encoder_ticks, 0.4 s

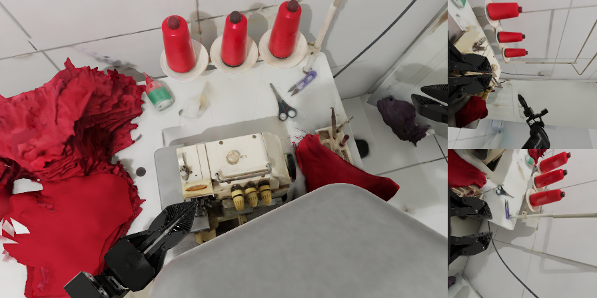R joints 16 -20 -45 -132 5 53 72, 384 -447 222, 76 30 -58, 39 -92 3, 25. L joints 62 23 9 -146 14 -6 -39, 232 74 265, 57 -82 -9, -82 -57 0, 0. Camera 148 31 856, 29 -6 -95, -19 -98 0
2226,1818,1537,551,2109,2655,2863,25,2752,2310,2151,383,2212,1982,1599,0

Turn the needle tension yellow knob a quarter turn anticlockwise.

2232,1813,1537,550,2102,2656,2858,24,2756,2310,2154,380,2213,1981,1598,0
